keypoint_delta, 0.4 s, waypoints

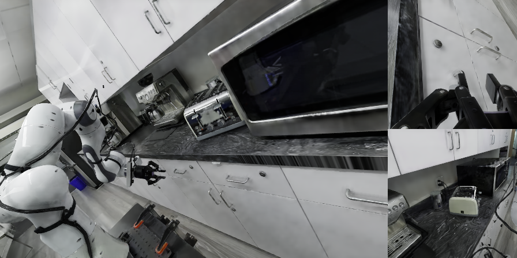R -476 445 887, 85 47 -24, -53 79 -32, 28. Camera 371, -20 32 93, 85 53 0

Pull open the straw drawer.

R467543545512466519521475504
